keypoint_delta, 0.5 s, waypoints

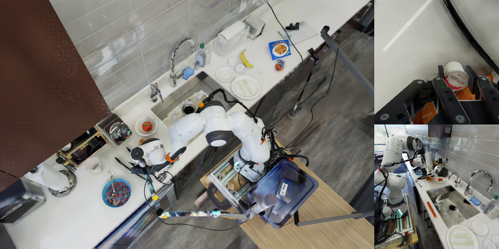R -259 1485 508, -2 97 25, -100 -3 4, 34. Camera 1713, 0 89 46, 100 0 0

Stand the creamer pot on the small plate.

R509492496476498500542502498
